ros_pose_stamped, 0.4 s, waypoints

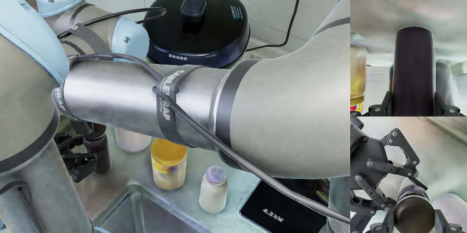R 449 153 155, 1 0 -100, 99 -14 1, 53. L 445 159 90, 63 -71 -31, 74 67 0, 53. Camera -119 -4 799, 67 -2 -74, -3 -100 0
right_pose: {position: {x: 0.4486, y: 0.1527, z: 0.1546}, orientation: {x: 0.754, y: 0.657, z: 0.002, w: 0.003}}
right_gripper: {position: 0.0526}
left_pose: {position: {x: 0.4455, y: 0.1586, z: 0.0903}, orientation: {x: 0.329, y: 0.739, z: -0.241, w: 0.536}}
left_gripper: {position: 0.0527}

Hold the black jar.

right_pose: {position: {x: 0.4486, y: 0.1553, z: 0.1398}, orientation: {x: 0.755, y: 0.656, z: 0.000, w: 0.003}}
right_gripper: {position: 0.0125}
left_pose: {position: {x: 0.4456, y: 0.1585, z: 0.0903}, orientation: {x: 0.329, y: 0.739, z: -0.241, w: 0.536}}
left_gripper: {position: 0.0128}
